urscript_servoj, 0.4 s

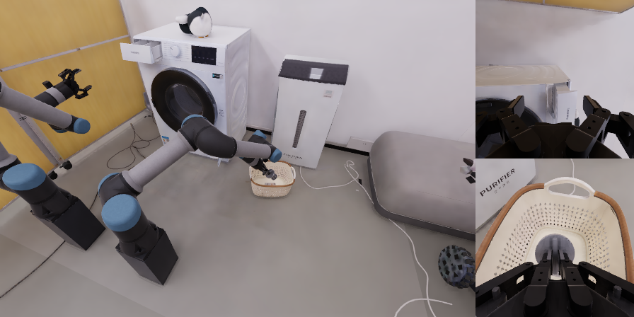R joints -214 -19 51 21 105 -161, 701 -646 161, 34 -55 -76, -85 -52 0, 8. L joints -178 -81 135 -242 -97 -91, 519 375 710, 99 -8 14, -14 1 99, 85. Camera -239 -771 1142, 69 25 -68, 34 -94 0
servoj([-3.7388, -0.3390, 0.8920, 0.3620, 1.8384, -2.8138]) # right
rq_move(231) # right
servoj([-3.1062, -1.4190, 2.3617, -4.2260, -1.6901, -1.5855]) # left
rq_move(0) # left

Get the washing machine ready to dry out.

servoj([-3.7490, -0.2058, 0.7980, 0.3208, 1.8313, -2.8230]) # right
rq_move(255) # right
